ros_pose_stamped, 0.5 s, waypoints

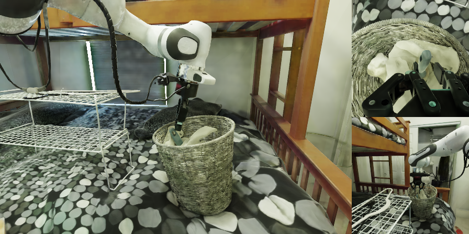R 655 95 264, -19 12 -97, 60 80 -2, 34. Camera 219 -467 524, 58 76 -30, 79 -61 -1
pose: {position: {x: 0.6553, y: 0.0952, z: 0.2643}, orientation: {x: -0.316, y: -0.942, z: -0.025, w: 0.110}}
gripper: {position: 0.0339}

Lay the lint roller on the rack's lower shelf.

pose: {position: {x: 0.6503, y: 0.1005, z: 0.2183}, orientation: {x: -0.317, y: -0.943, z: -0.025, w: 0.096}}
gripper: {position: 0.0338}
